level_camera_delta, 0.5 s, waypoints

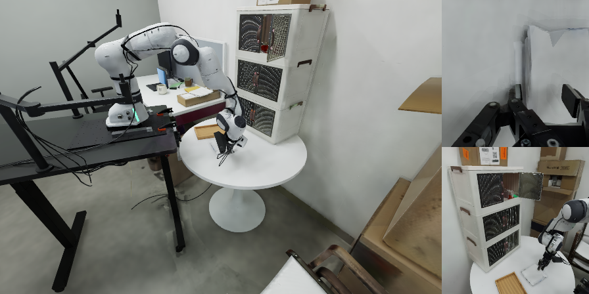R 38 738 1049, -18 87 46, -29 -50 82, 52. Camera 755, 0 56 83, 100 0 0

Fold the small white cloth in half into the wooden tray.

R500505500499500500448
